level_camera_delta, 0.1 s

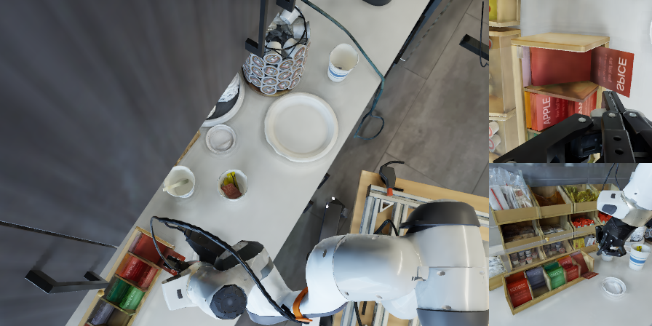R -169 1219 24, -41 88 22, 78 47 -42, 0. Camera 1389, 0 97 23, 100 0 0

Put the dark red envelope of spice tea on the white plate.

R500507498502500504540
